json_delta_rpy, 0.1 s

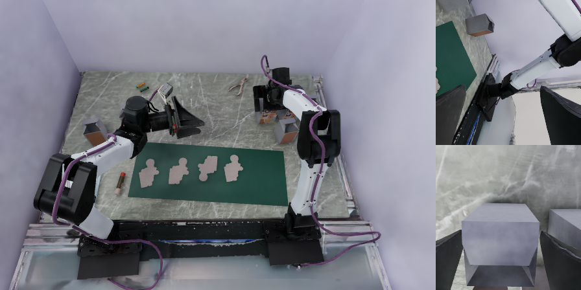R 498 -289 70, 57 4 -82, 7 -100 0, 87. L 300 9 248, 21 -97 -7, -28 -13 95, 87. Camera -160 24 952, 48 -9 -87, -8 -100 6

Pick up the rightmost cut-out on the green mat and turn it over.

{"right": {"position": {"x": -7.1, "y": -0.6, "z": 9.6}}, "left": {"grip": 1.00}}
